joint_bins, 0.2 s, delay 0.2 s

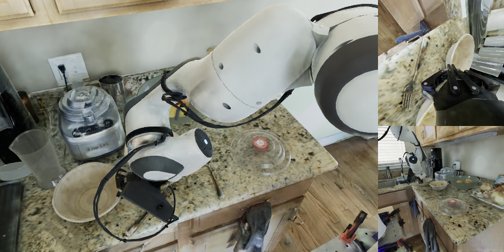R joints 32 29 14 -113 140 175 -62, 476 445 67, 37 56 -74, 46 59 67, 8. Camera 19 450 741, 65 -31 -69, -43 -90 0

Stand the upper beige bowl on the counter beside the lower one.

131 127 125 127 133 126 124 69
